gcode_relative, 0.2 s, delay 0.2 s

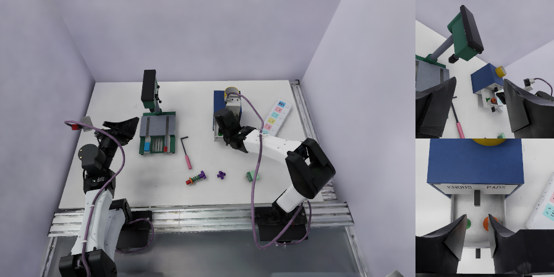R 371 -115 137, 86 -5 -51, -5 -100 2, 34. L 289 256 277, 96 -25 11, -24 -60 77, 76. Camera -184 -2 954, 51 -2 -86, -3 -100 1

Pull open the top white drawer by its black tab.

T1 G91 G1 X4.7 Y0.4 Z-1.9 A0.2 B0.0 C-0.3 S32.7
T2 G91 G1 X0.0 Y0.0 Z0.0 A0.0 B0.0 C0.0 S76.3
